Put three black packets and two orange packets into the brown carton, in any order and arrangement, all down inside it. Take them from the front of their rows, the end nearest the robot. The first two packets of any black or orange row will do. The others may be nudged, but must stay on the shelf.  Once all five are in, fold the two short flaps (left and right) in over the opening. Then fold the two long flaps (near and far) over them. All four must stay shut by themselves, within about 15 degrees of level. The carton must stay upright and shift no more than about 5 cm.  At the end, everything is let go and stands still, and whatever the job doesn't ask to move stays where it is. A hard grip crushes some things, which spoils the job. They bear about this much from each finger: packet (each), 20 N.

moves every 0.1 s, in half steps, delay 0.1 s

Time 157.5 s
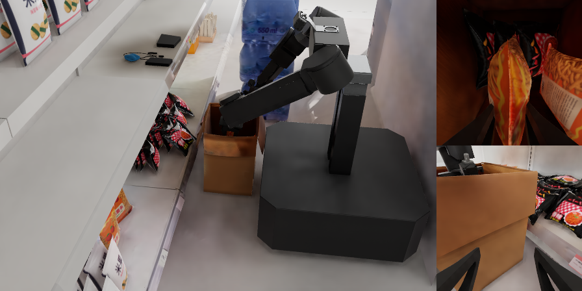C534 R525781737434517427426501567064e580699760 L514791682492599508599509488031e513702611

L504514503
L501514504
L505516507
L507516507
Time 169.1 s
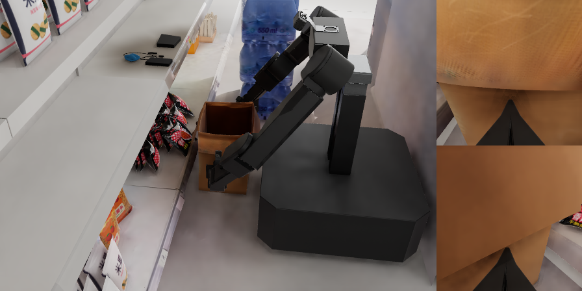C534 R511796722437511423423502564000e563719738 L502795653504505600600500496000e525724576

R484480500
R485478494497502506500
R487482490497502504500
R493488489
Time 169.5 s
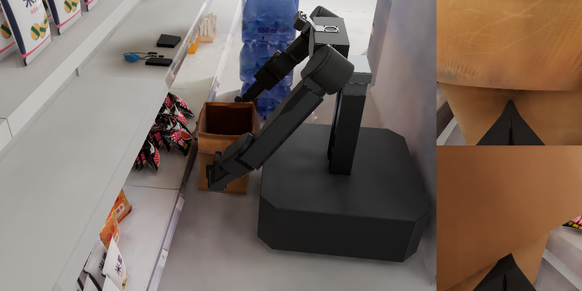C534 R509795721436511424424501564000e564718740 L502795653504505600600500496000e525724576

R497488492
R497488492
R495488493
R495488495
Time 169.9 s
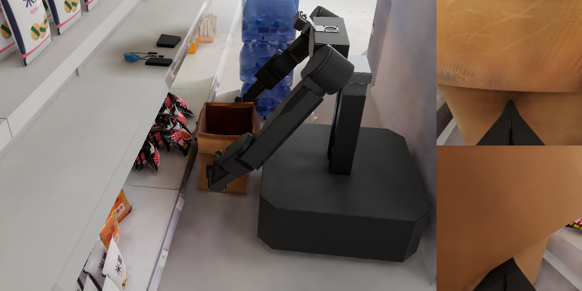C534 R509795721436512424424501565000e566718741 L502795653504505600600500496000e525724576

R495488495e511502505
R495488495
R494490497
R494494499
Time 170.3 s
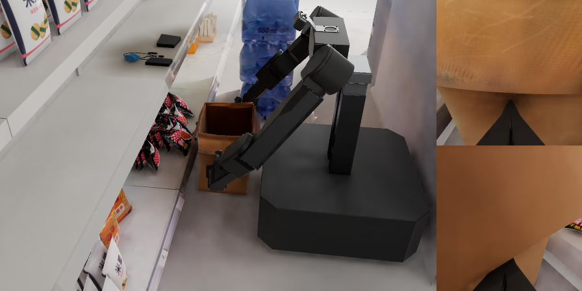C534 R508795720435510425424501565000e567718741 L502795653504505600600500496000e525724576

R496496501
R496496501
R496496502
R496496502
R498498502
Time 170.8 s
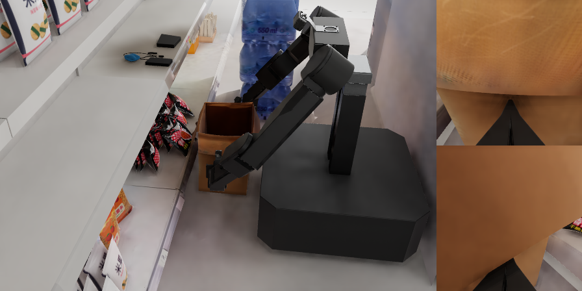C534 R508794720435510424424501565000e567718741 L502795653504505600600500496000e525724576

hold
hold
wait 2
R500484502
R501468504
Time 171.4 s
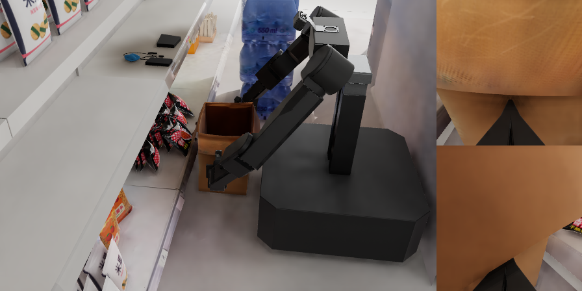C534 R508794719436511424424501565000e567717742 L502795653504505600600500496000e525724576

R503466508
R505486505
R505496505
R505496511
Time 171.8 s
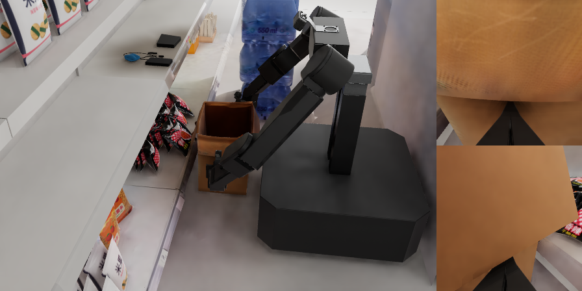C534 R508789722435510425424500565000e571714747 L502795653504505600600500496000e525724576

R505490524
R507488535 L502500504
R504478548
R500470550 L502500504
